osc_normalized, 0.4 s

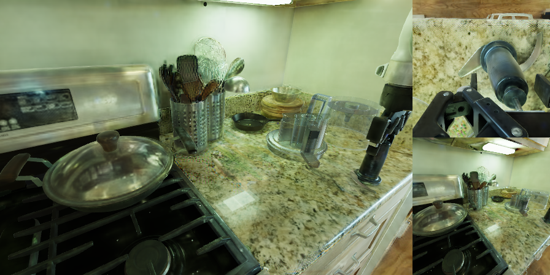R 388 -106 97, 0 0 -100, -4 100 0, 70. Camera 199 506 366, 78 -42 -45, -48 -88 -1

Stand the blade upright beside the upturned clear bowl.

[0.000, 0.004, 0.001, -0.001, 0.002, 0.008, 0.42]
